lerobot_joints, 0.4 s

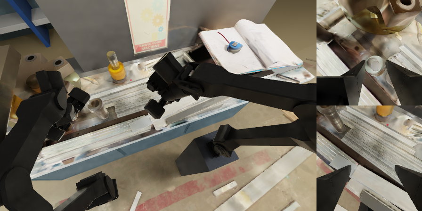R joints 37 68 48 -37 0 0, 244 -48 143, 45 33 -83, 60 -80 1, 86. L joints 3 74 49 -38 -18 -41, 297 295 120, 42 32 -85, 72 -69 9, 35. Camera -28 43 597, 46 -16 -87, -34 -94 0
{"right_j1.pos": 37.1, "right_j2.pos": 67.6, "right_j3.pos": 48.5, "right_j4.pos": -37.0, "right_j5.pos": 0.3, "right_j6.pos": -0.2, "right_grip.pos": 100, "left_j1.pos": 2.8, "left_j2.pos": 74.4, "left_j3.pos": 49.3, "left_j4.pos": -38.2, "left_j5.pos": -17.5, "left_j6.pos": -40.6, "left_grip.pos": 40}

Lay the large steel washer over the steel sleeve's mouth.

{"right_j1.pos": 37.1, "right_j2.pos": 67.6, "right_j3.pos": 48.5, "right_j4.pos": -37.0, "right_j5.pos": 0.3, "right_j6.pos": -0.2, "right_grip.pos": 100, "left_j1.pos": -11.9, "left_j2.pos": 73.7, "left_j3.pos": 57.5, "left_j4.pos": -51.8, "left_j5.pos": -15.6, "left_j6.pos": -34.5, "left_grip.pos": 0}
